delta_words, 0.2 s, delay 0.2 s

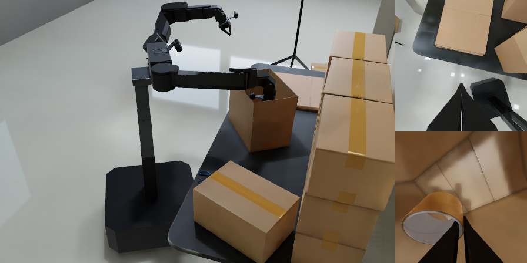R 390 1147 1869, -3 100 -6, 27 6 96, 8. L 207 892 2427, 50 87 -4, -8 0 -100, 0. Base. Camera 1297, 0 56 83, 100 0 0

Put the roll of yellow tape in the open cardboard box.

R down 5 near 1 tipaway 0 open 28 L right 0 tipaway 0
